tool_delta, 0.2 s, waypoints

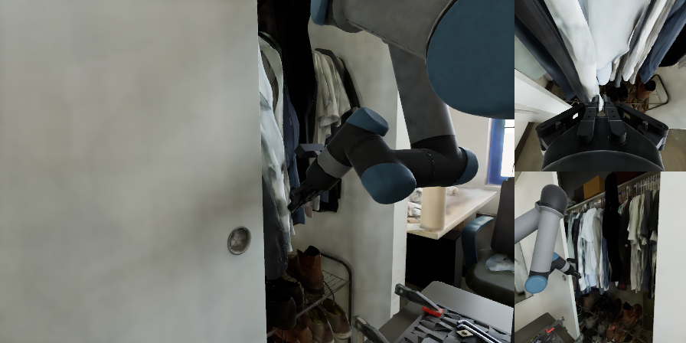R 98 174 664, -46 72 52, 76 2 65, 10. Camera 405, 0 12 99, 100 3 0

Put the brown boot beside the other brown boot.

R488570550495497508507
